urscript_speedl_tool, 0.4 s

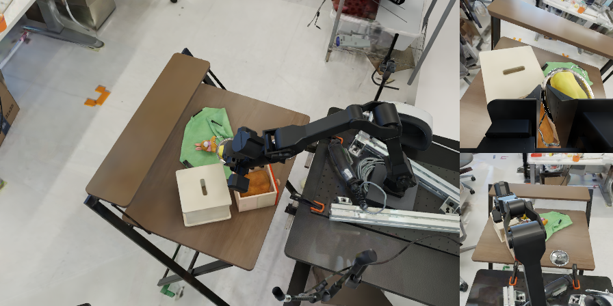R -6 1118 683, -63 73 28, 17 -22 96, 6. Camera 1297, 0 84 54, 100 0 0

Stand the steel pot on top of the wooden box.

speedl(in_tool([0.101, -0.192, 0.044, 0.13, 0.04, -0.15]), a=5)
rq_move(252)
